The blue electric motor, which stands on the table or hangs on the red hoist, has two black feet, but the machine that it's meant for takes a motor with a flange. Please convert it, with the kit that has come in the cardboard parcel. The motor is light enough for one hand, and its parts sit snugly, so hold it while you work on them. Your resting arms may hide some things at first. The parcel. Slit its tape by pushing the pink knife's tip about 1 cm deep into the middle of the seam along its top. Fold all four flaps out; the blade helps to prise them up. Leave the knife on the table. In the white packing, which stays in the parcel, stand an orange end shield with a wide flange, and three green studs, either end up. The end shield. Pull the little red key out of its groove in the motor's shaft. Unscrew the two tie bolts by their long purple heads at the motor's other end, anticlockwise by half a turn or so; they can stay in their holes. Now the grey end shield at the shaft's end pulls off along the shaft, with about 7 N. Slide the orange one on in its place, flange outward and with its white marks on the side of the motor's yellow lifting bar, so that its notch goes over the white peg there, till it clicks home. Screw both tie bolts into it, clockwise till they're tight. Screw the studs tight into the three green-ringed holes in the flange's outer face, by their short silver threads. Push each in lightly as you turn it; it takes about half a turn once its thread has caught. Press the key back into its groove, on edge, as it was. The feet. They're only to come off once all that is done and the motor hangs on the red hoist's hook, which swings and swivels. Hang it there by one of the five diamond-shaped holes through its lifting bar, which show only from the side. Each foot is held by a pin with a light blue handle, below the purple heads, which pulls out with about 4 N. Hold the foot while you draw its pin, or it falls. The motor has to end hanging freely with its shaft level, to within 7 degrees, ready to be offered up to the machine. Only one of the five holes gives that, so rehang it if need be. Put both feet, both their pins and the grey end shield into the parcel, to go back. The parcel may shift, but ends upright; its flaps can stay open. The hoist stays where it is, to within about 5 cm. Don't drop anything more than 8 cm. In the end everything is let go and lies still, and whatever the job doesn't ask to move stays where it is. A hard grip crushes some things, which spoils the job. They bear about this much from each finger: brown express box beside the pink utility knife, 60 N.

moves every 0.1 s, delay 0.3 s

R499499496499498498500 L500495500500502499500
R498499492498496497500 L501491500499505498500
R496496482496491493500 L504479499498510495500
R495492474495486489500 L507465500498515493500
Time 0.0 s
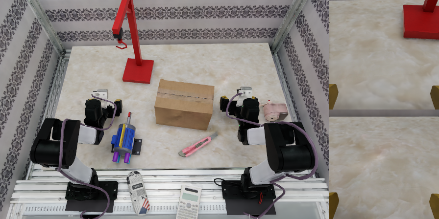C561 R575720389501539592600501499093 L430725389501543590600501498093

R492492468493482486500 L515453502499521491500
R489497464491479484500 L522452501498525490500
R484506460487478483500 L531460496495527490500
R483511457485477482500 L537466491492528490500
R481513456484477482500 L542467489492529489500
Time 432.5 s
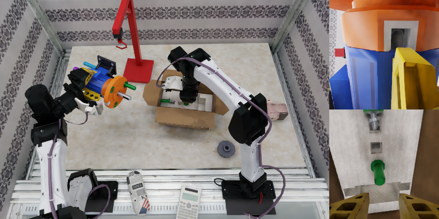C561 R521702379503599513516486598029 L438658367559514580495599486086

R492518500498498504500
R492516500498498504500
R492514500499498504500
R492514500499498504500
R492512500499498504500
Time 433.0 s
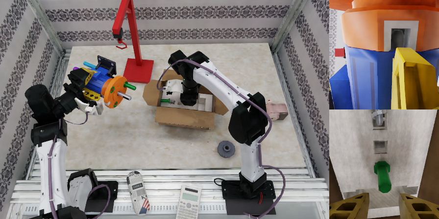C561 R522707378505599511516489598029 L438658367559514580495599486086

R492509500499498504500
R492508500499498504500
R493508499499498504500
R493508499498498504500
R494506499499498503500
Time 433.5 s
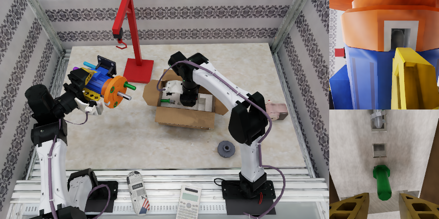C561 R522708378505599511516488598029 L438658367559514580495599486086

R495503500499498503500
R497503499
R499501499
hold
hold
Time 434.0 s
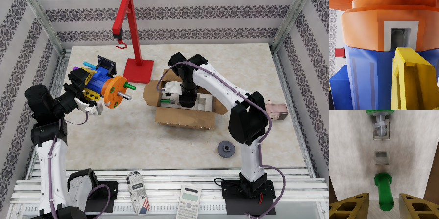C561 R520710378501599510515490598029 L438658367559514580495599486086

hold
R501500500500500499471
R501500500500501499471
R501500500500500499488
R501500501501501499489
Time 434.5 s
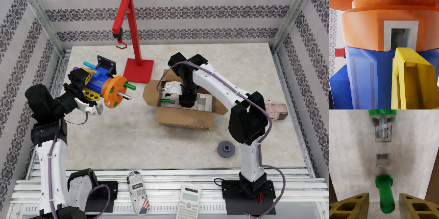C561 R520710378500600510514490599029 L438658367559514580495599486086

R501500501501501499489
R501498501
R501495500
R501488499
R500482499
R500476499
R500474498
R500481498
R502488496
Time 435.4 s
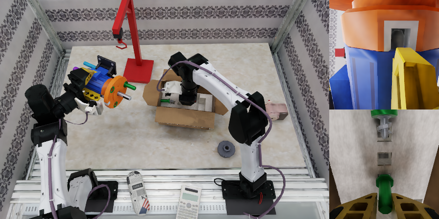C561 R519709378500600509514491599012 L438658367559514580495599486086

R503494495498500498490
R503495495
R502494496
R502494497
R501494497
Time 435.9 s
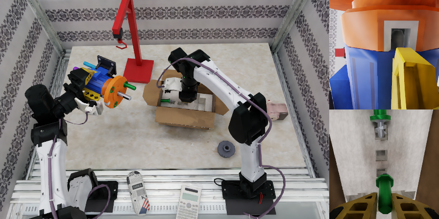C561 R519704378499599511514490598012 L438658367559514580495599486086

R501497498
R501499498
hold
hold
hold
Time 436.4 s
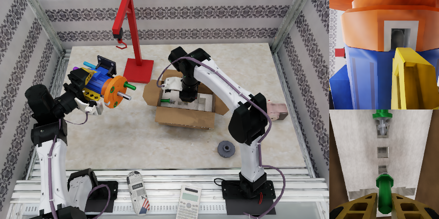C561 R519703377499600510514490599012 L438658367559514580495599486086

hold
R500495501
R500490501502500500490
R499481500505497501490
R498476498508494502490
R496472495514490503490
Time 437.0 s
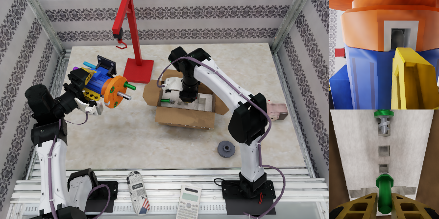C561 R520702377500600510514491599012 L438658367559514580495599486086

R493466493519486505490
R487462489524483508490
R482462492527481510490
R476466494528481510490
R472468495528481510490
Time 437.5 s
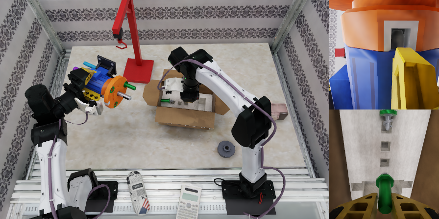C561 R520699376500599515509486599012 L438658367559514580495599486086

R468468494528482511490
R467467493529482512490
R465465491530483513490
R464464489530483513490
R462462488530483514490
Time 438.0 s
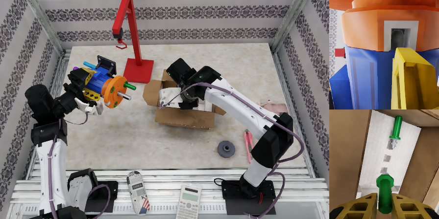C561 R514691368488592536489463592012 L438658367559514580495599486086

R461462488530483514490
R461462487530484515490
R460461487530484515490
R460460486529485516490
R461458486529485517490
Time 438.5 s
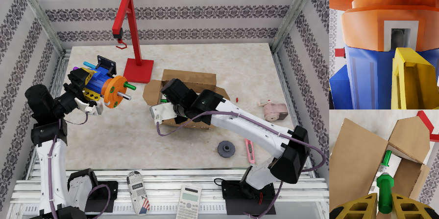C561 R502685358469578555470438572012 L438658367559514580495599486086

R462457486529485518490
R463456485529484519490
R464455486529484519490
R466453486529484520490
R475455491523489519490
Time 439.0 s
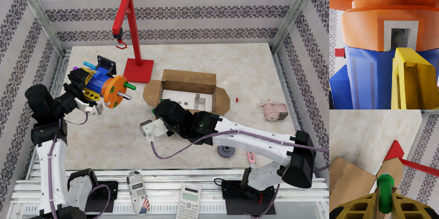C561 R489683349451560563461420546012 L438658367559514580495599486086

R478454492523489519490
R480453492522489519490
R483457491520490518490
R483459490520488518490
R483460490519488518490
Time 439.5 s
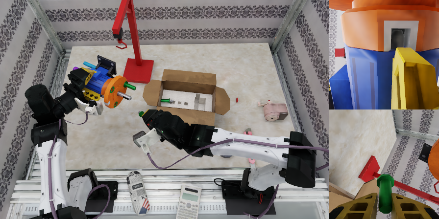C561 R479680345437544564460411523012 L438658367559514580495599486086

R484463489518487517490
R486465489515488516490
R486468489516487515490
R486472490517486515490
R487475492517486514490
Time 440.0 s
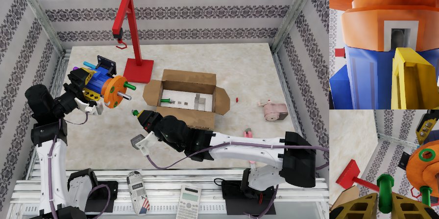C561 R475677344428529564465406502012 L438658367559514580495599486086

R488475492515487513490
R492472495514489514490
R496471496520491508490
R498474496526493502490
R500477496522494502490
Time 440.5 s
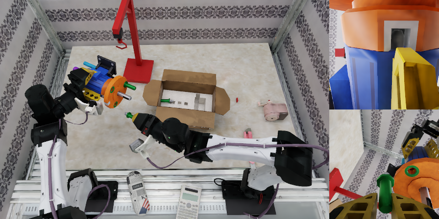C561 R470675341419517556471406485012 L438658367559514580495599486086

R501479496516496504490
R501481497510496506490
R502481497508497508490
R502481497506497509490
R502481498506497509490
